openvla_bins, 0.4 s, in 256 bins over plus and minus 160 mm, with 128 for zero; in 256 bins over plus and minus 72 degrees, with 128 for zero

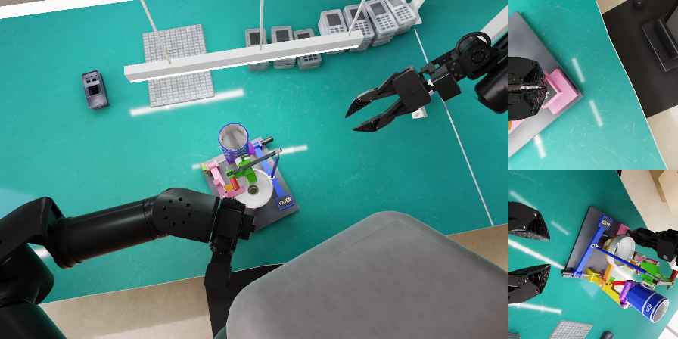R 239 -117 698, -70 41 59, -59 -79 -16, 32. L -35 152 781, 6 21 98, -97 -23 11, 0. Camera 861, 0 -27 -96

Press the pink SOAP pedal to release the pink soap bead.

128 128 128 128 128 128 88 128 130 131 128 128 128 0
